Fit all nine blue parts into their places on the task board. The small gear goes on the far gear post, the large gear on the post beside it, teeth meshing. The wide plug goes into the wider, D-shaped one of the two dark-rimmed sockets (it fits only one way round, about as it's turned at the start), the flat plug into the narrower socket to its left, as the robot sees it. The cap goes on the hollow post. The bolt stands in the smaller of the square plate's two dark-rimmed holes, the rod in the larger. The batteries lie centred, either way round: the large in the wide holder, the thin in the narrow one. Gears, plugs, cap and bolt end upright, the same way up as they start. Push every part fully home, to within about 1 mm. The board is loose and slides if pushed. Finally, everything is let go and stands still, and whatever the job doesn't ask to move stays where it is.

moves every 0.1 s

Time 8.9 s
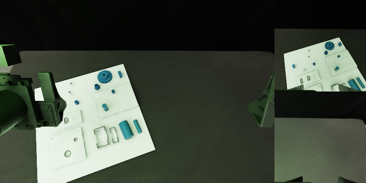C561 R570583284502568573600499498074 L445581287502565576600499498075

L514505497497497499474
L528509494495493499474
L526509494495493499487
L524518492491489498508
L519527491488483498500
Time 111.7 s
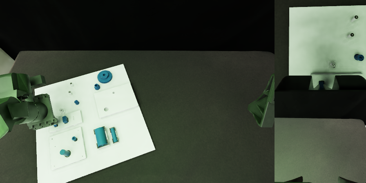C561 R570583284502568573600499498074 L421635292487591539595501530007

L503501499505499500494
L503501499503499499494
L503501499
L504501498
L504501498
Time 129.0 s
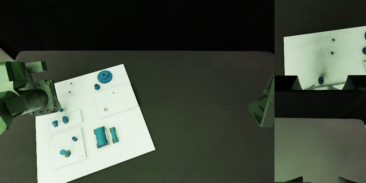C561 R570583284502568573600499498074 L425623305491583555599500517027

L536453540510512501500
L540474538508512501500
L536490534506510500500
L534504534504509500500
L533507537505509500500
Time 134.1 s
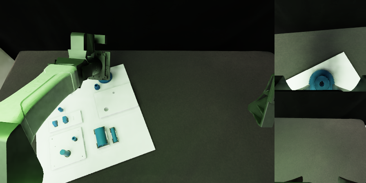C561 R570583284502568573600499498074 L461632341509574566599499488047

L501501508
L501503506
L501504506
L501504506
L501503507503500500494
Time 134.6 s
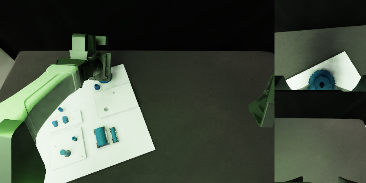C561 R570583284502568573600499498074 L461634341509575565599499488044

L501502507503500500494
L501502506
L501502505
L500502505
L500502504
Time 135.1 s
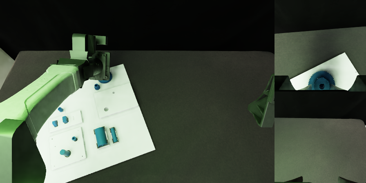C561 R570583284502568573600499498074 L461634342509574566599499488040

L500502504
L500502503
L500502502
L500502501
hold
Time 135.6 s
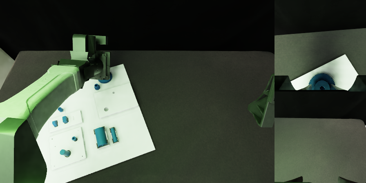C561 R570583284502568573600499498074 L461634343509573567599499488040

hold
hold
hold
hold
L500500499500500500461
L500500499500500500461
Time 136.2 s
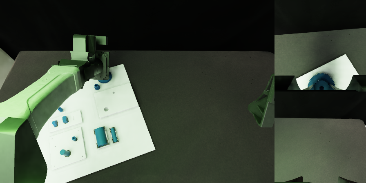C561 R570583284502568573600499498074 L461634343509573568599500488030

L501500499500501500471
L501500499499501500472
L501500499499500500472
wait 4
L500488498
L499476498
L494459495498498500490
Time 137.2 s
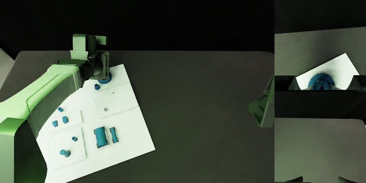C561 R570583284502568573600499498074 L461634342508575565599500488030

L489442494497496500490
L475436488495493500490
L463435481493490500490
L452454473492487500490
L447471468490487500490
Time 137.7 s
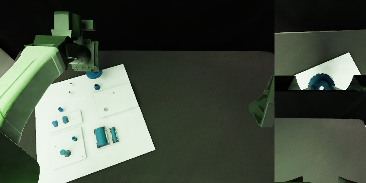C561 R570583284502568573600499498074 L451620339503581558600499496030

L455482469491489500490
L462492472492490500490
L468496477495492500490
L471498480496492500490
L479493486499494500490
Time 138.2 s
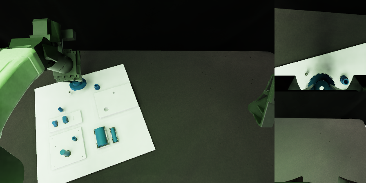C561 R570583284502568573600499498074 L437625329497589545600500507030

L482491492502496500490
L485493495504497500490
L487493497505498500490
L487489502507498500490
L488485506508499501490
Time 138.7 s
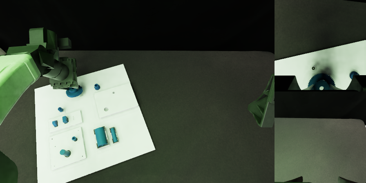C561 R570583284502568573600499498074 L433630325496591541599500510030

L488487504507499501490
L488489503506499501490
L488491501505499501490
L488494500504499501490
L488494499504500501490
